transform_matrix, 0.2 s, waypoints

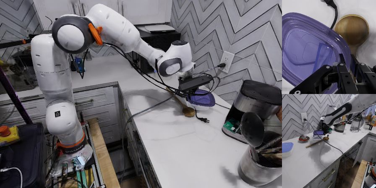R 645 -95 92, 30 -8 -95, -90 29 -31, 15. Camera 112 -558 582, 36 74 -57, 90 -44 -1
matrix: -0.299 -0.905 0.303 0.645 -0.954 0.289 -0.078 -0.095 -0.017 -0.313 -0.950 0.092; gripper: 0.015

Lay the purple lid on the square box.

matrix: -0.290 -0.899 0.328 0.655 -0.957 0.274 -0.096 -0.082 -0.003 -0.342 -0.940 0.089; gripper: 0.000
